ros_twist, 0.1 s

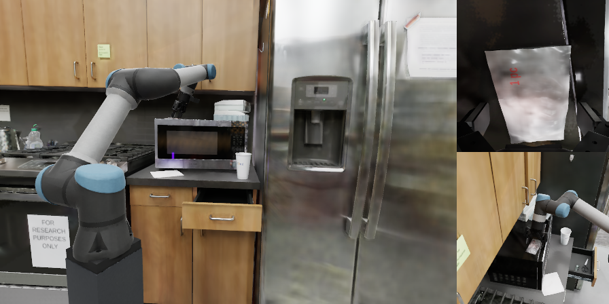R 683 319 324, -12 40 -91, -97 -26 1, 83. Camera -367 -577 300, 88 45 -13, 46 -89 3

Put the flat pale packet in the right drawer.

twist: {linear: {x: 0.000, y: 0.000, z: 0.000}, angular: {x: 0.03, y: -0.03, z: 0.00}}
gripper: {position: 0.042}
